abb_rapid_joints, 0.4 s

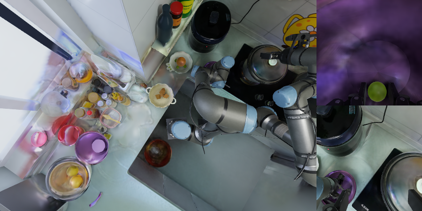R joints -73 -55 -112 -77 83 15, 378 -272 428, 48 0 -88, 0 -100 0, 88. L joints -113 -108 -123 -36 94 103, 412 -84 24, 6 3 -100, -81 58 -3, 36. Camera 79 353 1202, 10 -1 -100, -9 -100 0
T_ROB_R: MoveAbsJ [-73.5,-54.8,-111.5,-77.5,82.9,14.6], vmax, fine, tool0;
T_ROB_R: g_MoveTo 87.6;
T_ROB_L: MoveAbsJ [-112.8,-107.8,-122.6,-36.2,94.4,103.3], vmax, fine, tool0;
T_ROB_L: g_MoveTo 36.0;

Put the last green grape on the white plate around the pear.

T_ROB_L: MoveAbsJ [-112.7,-107.9,-122.4,-36.3,94.4,103.4], vmax, fine, tool0;
T_ROB_L: g_MoveTo 24.5;
